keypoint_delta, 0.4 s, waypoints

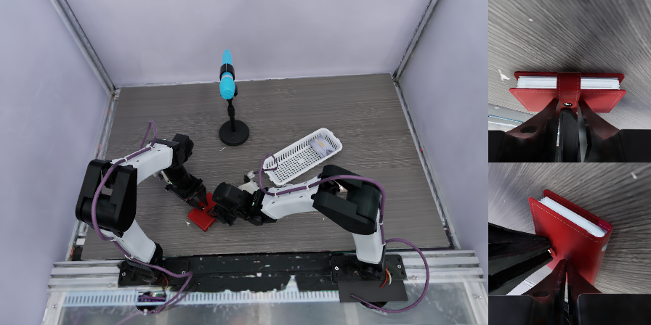R -147 923 369, -52 74 43, 58 67 -45, 0. L -184 922 393, 17 97 -15, 63 1 78, 20. Camera 953, -4 86 51, 100 5 0

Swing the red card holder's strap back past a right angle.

R508519497513513493516510493 L484493514525489472533489483
